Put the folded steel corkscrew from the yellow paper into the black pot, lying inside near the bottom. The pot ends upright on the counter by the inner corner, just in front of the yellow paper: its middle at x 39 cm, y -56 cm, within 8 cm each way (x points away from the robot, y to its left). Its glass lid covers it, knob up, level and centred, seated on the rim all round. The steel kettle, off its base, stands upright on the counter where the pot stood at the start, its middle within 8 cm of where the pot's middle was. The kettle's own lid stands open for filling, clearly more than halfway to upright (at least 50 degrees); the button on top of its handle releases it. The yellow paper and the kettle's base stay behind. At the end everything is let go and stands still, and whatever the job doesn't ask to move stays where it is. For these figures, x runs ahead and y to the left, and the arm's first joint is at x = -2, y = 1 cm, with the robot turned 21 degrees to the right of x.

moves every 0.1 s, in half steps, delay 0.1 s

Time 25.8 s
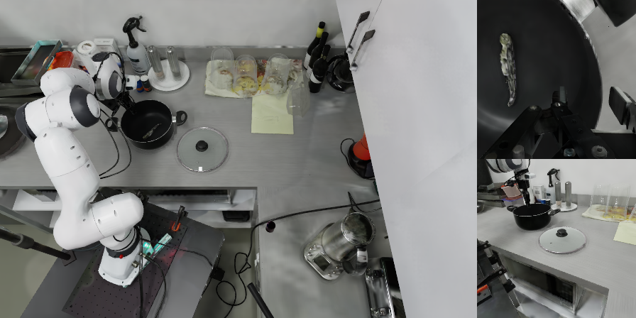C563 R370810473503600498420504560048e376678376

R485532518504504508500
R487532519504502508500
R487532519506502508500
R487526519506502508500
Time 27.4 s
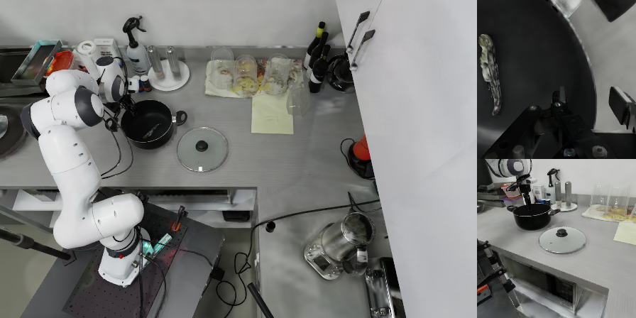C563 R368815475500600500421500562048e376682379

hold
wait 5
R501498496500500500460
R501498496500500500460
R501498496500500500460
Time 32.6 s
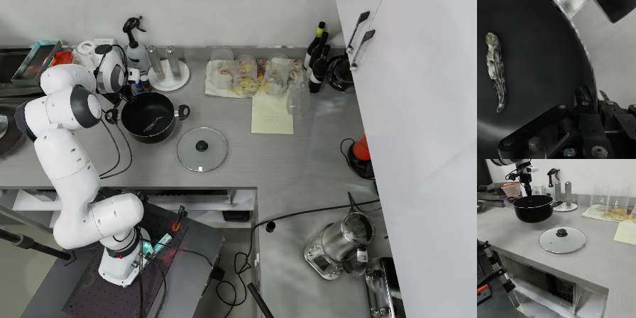C563 R378798475502600501423501563006e380673372

R568450443499492504494
R565464442499490504494
R565476442497490503494
R577480442499488504494
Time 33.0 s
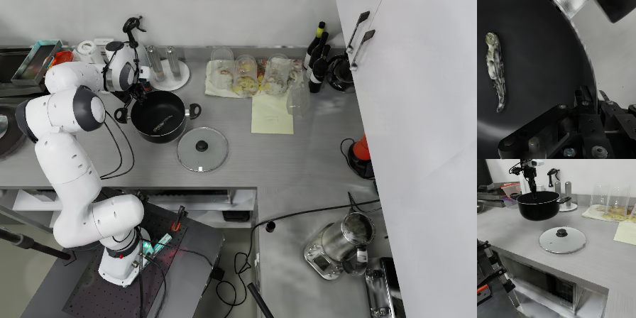C563 R390792471501600500422501562006e385667368

R564482450499490502494
R572482453501490503494
R574484452501488503494
R581486450503486503494
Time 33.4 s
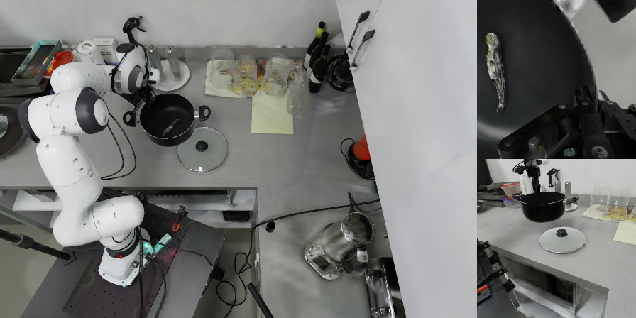C563 R400792467501600498420502561006e389665366

R565488459504488501494
R570488459504490501494
R571486459506488502494
R580488458506488502494
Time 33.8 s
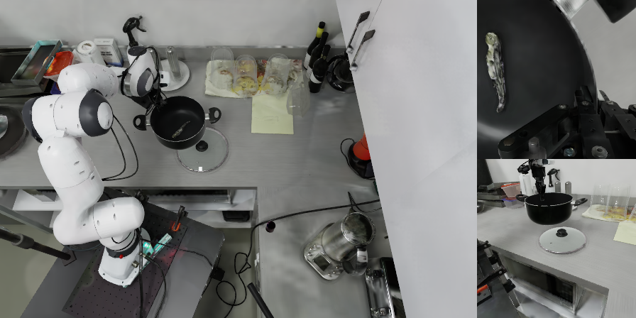C563 R412792461501600497418502558006e393663364

R566486464506488502494
R568486462506490502494
R571486461506488502494
R580488460506488502494
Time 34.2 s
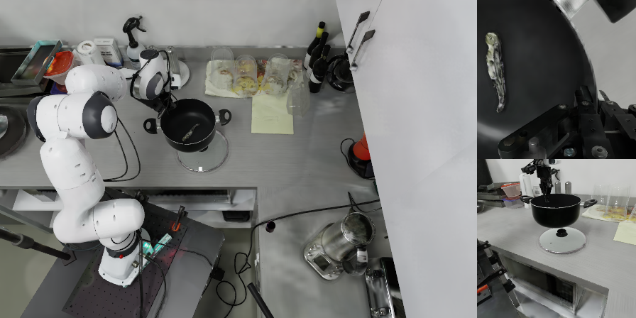C563 R423792457500600497417502555006e397662363

R562488467506490502494
R567488466508490501494
R569486465508488501494
R579486462508486501494
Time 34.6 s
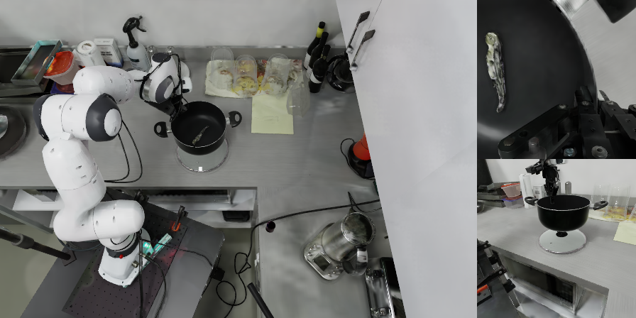C563 R434792453500600497415502552006e400662362

R562486469508490503494
R566486468508490503494
R569486467508490501494
R578488466508488501494
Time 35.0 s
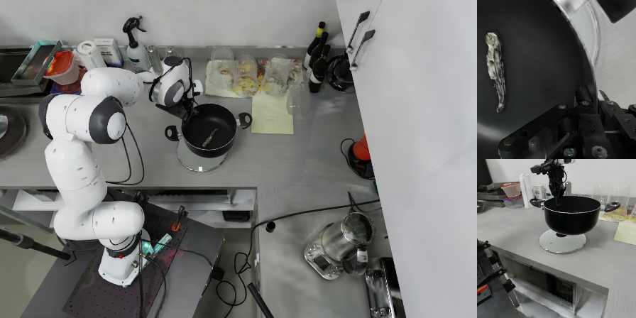C563 R446792449500600496413502550006e404661361

R560488472508490501494
R565488472508490503494
R569488471508490503494
R578488470508488503494
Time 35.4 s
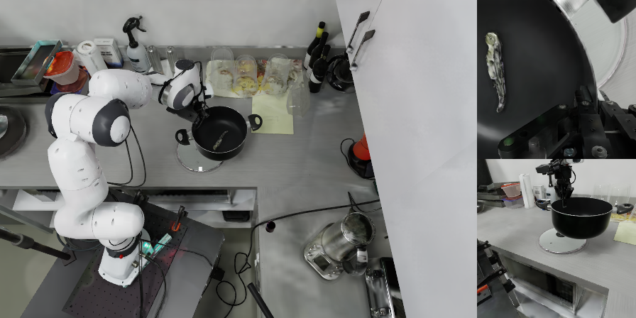C563 R456792444501600496411502546006e407661361

R563488478508492503494
R567488479508492503494
R570488482509490503494
R581488482509490503494
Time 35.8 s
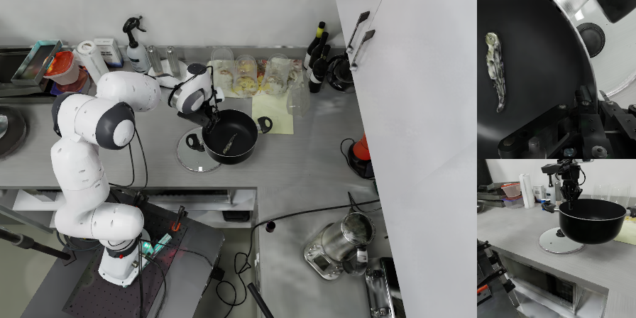C563 R467791439500600496410502544006e411661360

R565490489508492501494
R572492487508492501494
R576494488506490500494
R587496486506490502494
